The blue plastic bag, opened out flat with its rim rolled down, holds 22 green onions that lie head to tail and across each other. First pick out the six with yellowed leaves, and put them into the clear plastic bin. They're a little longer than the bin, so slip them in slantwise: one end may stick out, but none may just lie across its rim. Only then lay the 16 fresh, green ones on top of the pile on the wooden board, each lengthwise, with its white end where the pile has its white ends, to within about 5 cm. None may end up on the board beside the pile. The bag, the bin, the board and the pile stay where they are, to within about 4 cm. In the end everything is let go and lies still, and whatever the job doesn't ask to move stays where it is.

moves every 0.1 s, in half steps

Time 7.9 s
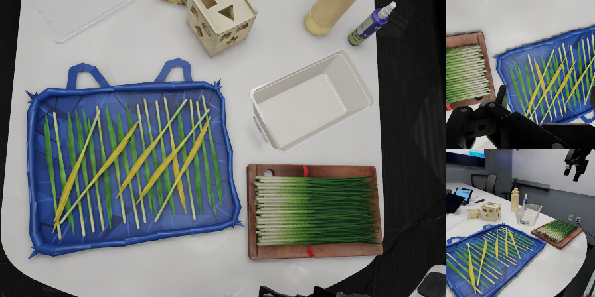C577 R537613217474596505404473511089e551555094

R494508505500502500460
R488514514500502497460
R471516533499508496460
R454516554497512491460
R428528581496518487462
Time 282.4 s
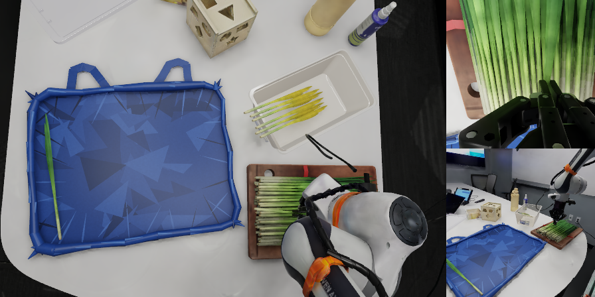C577 R576690241493600500492499400006e555543162

R555536473503476500495
R529560484501482499495
R511564495501486499495
R506560500503488497495
R506540503504490499495
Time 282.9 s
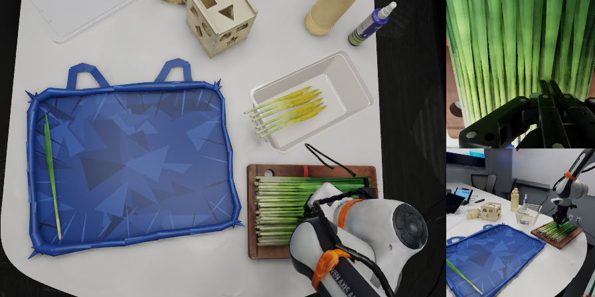C577 R581698237492600498499497400006e559545167

R507522507506492497495
R508506509506494497495
R508498509506494497495
R508496509506494497495
R508496509506494497495
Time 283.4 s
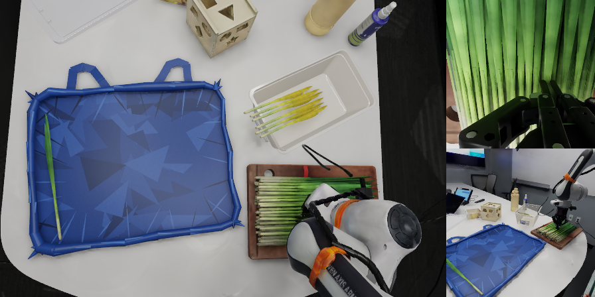C577 R581700238493600498500498400006e560546170

R507498507504494499495
R504498504
hold
hold
R496500501
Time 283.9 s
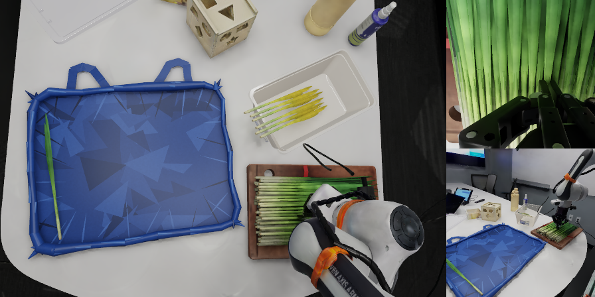C577 R582700238493600500502500400006e561546170

hold
hold
hold
hold
hold
R499500499500502500516
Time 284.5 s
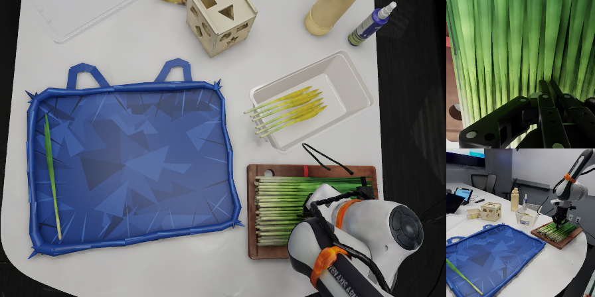C577 R582700239493600500502500400006e560546170

R499500499500502500516
R499488499500502500515
R499478499500502500505
R489456500
R477436499500506500500
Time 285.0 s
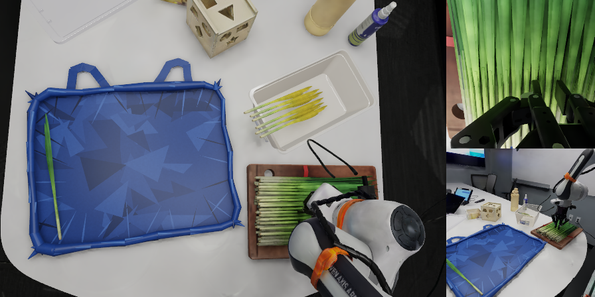C577 R582698239494600500502501400022e559545168

R439438499499516499500
R405448498497524500500
R359466495497534500500
R329480493497540500500
R312488492497546500500
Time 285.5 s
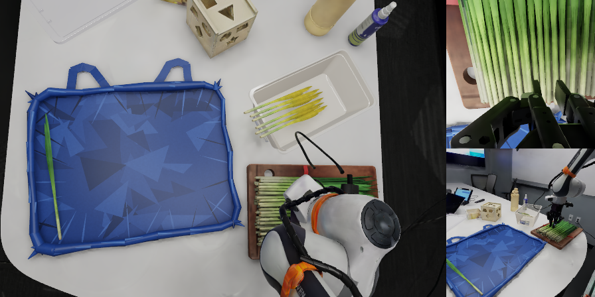C577 R563692242494600501487500401022e552543163

R311490497499548499500
R315490501500550497500
R319492503500550497500
R322494505500550497500
R321496511499550496500
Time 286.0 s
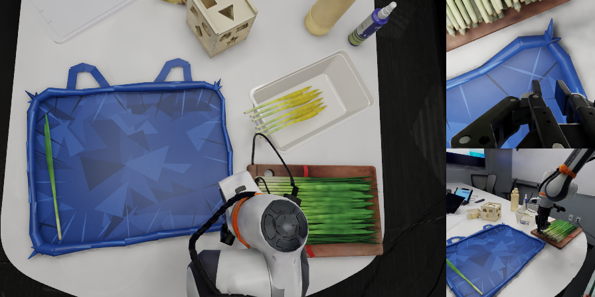C577 R527691242496600502460500408022e545543162

R320500518500550497500
R315506522499550499500
R314514524497550500500
R311518524496550501500
R311522524493550501500
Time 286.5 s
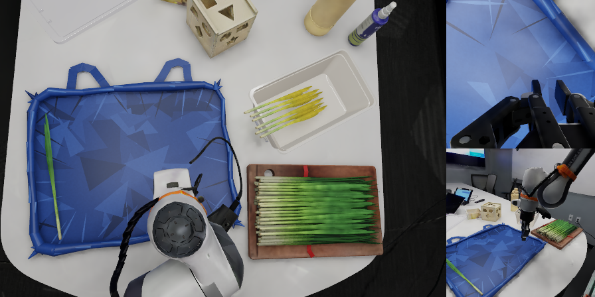C577 R493691245497600505436502424022e540546170

R312524522492550500500
R317526524490550495500
R321528525492552494500
R324532528492552494500
R324534528493550493500
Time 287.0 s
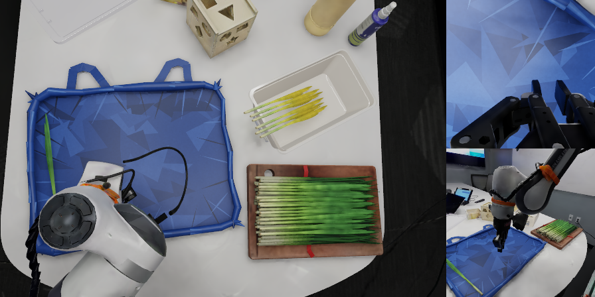C577 R457692246496600503416498446022e530555183

R325538530492550491500
R326538531493550490500
R340544532493546490500
R356548531496542490500
R397570528496532490500
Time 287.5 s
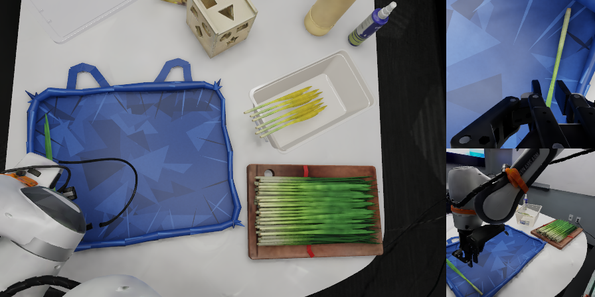C577 R426696249495600500405496470022e514569192

R431590523498524489500
R470592520498514489500
R491586517500510489500
R504560513500506489500
R505534511502504490500
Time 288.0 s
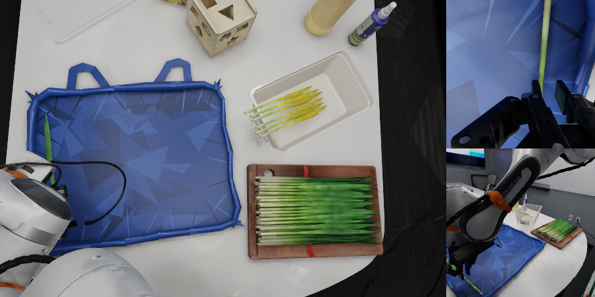C577 R419708251497600498403496476022e507580197

R504518507503504492500
R505510506503504492500
R507510502503502492500
R508512500503502492500
R510512499503502492500
